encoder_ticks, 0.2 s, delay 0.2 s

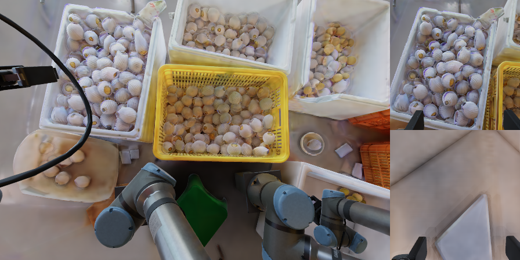R joints -194 -145 -135 -7 106 -136, -129 -546 52, 36 20 -91, 49 -87 0, 87. L joints -46 -55 -109 -86 72 40, 375 333 721, 47 -1 -88, 1 -100 1, 88. Camera 198 42 1071, 11 -5 -99, -9 -99 4
-164,402,508,1970,3250,498,87,1524,1428,809,1066,2871,2505,88

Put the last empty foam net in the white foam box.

-144,641,488,1763,3227,469,87,1524,1428,809,1066,2871,2505,88
